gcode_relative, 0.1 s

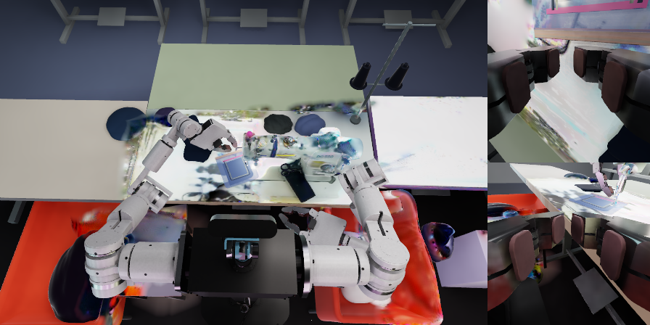R 289 -171 65, 46 85 -27, 88 -47 4, 22. L 672 81 23, 20 -50 -85, -32 78 -53, 30. Camera -129 -10 1393, 46 2 -89, 2 -100 -1

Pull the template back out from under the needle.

T1 G91 G1 X-0.1 Y6.2 Z-1.0 A0.4 B-0.4 C-1.0 S24.7
T2 G91 G1 X0.0 Y0.0 Z0.0 A0.0 B0.0 C0.0 S26.4
